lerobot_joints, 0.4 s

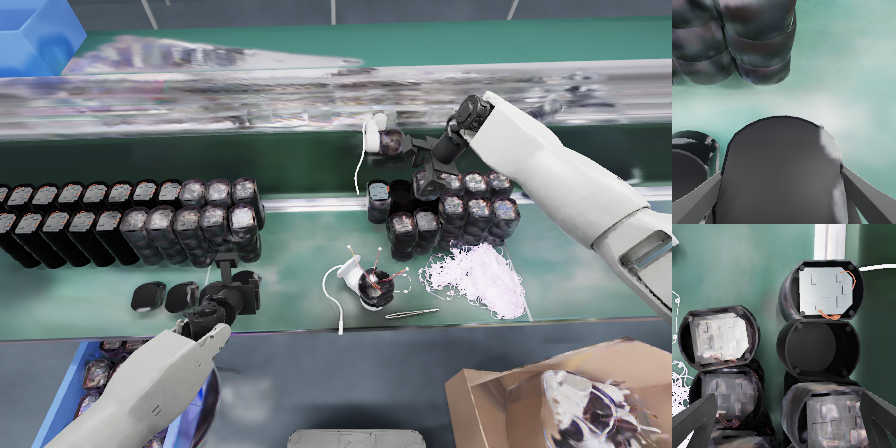R joints -51 -30 56 63 9 -17 75, 707 -144 193, 0 38 -92, 100 5 2, 89. L joints -15 44 -21 -109 60 27 -33, 466 290 84, 68 -2 -74, 2 -100 4, 62. Torso joints -88. Base. Head 0 58. Camera 160 60 834, 54 1 -84, 0 -100 -1
{"right_j1.pos": -51.1, "right_j2.pos": -30.4, "right_j3.pos": 56.1, "right_j4.pos": 62.6, "right_j5.pos": 9.0, "right_j6.pos": -16.8, "right_j7.pos": 75.2, "right_grip.pos": 99, "left_j1.pos": -14.8, "left_j2.pos": 44.3, "left_j3.pos": -21.3, "left_j4.pos": -109.5, "left_j5.pos": 59.8, "left_j6.pos": 26.9, "left_j7.pos": -32.7, "left_grip.pos": 69, "t1.pos": -87.8, "forward.pos": 0.0, "left.pos": 0.0, "turn_left.pos": 0.0, "pan.pos": 0.0, "tilt.pos": 57.9}

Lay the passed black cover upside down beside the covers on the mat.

{"right_j1.pos": -58.3, "right_j2.pos": -25.3, "right_j3.pos": 64.9, "right_j4.pos": 52.2, "right_j5.pos": 19.6, "right_j6.pos": -18.5, "right_j7.pos": 77.2, "right_grip.pos": 100, "left_j1.pos": -13.9, "left_j2.pos": 42.8, "left_j3.pos": -25.0, "left_j4.pos": -103.1, "left_j5.pos": 55.5, "left_j6.pos": 23.6, "left_j7.pos": -31.1, "left_grip.pos": 45, "t1.pos": -87.8, "forward.pos": 0.0, "left.pos": 0.0, "turn_left.pos": 0.0, "pan.pos": 0.0, "tilt.pos": 57.9}
